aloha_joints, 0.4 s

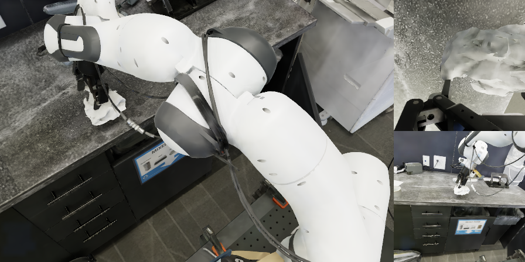R joints 29 44 -25 -84 43 120 -106, 703 193 93, -2 34 -94, -100 -4 0, 88. Camera 6 334 942, 42 -32 -85, -61 -79 0
[0.503, 0.767, -0.440, -1.459, 0.757, 2.099, -1.852, 1.00]

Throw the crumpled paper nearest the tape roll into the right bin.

[0.500, 0.777, -0.439, -1.439, 0.759, 2.093, -1.850, 1.00]
